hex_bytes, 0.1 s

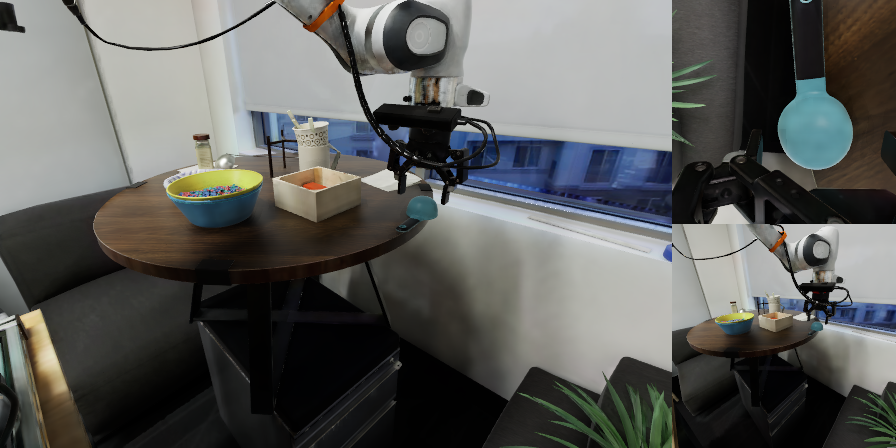R 163 229 604, -2 100 -1, -77 -1 64, 87. Camera 262, -1 42 91, 100 2 0

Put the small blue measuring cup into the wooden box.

800801827800800800012
